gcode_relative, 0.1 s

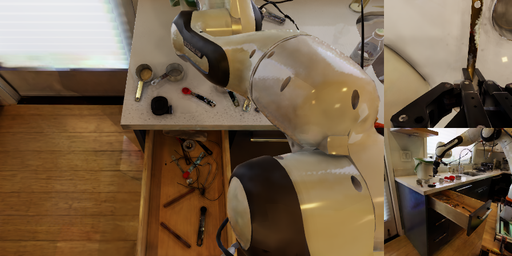R 767 -90 61, 25 -1 -97, -76 62 -20, 9. Camera 224 104 691, 44 -11 -89, -24 -97 0

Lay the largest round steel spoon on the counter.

G91 G1 X-0.1 Y0.1 Z-7.5 A0.0 B-0.2 C0.0 S0.0
